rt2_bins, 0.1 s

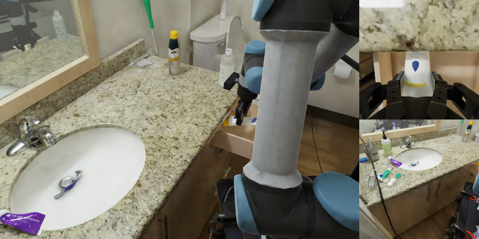R 523 56 -37, 2 4 -100, 84 -54 -1, 44. Camera -321 338 631, 78 -4 -62, -5 -100 0

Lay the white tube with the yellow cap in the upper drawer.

0 130 130 125 132 126 127 242
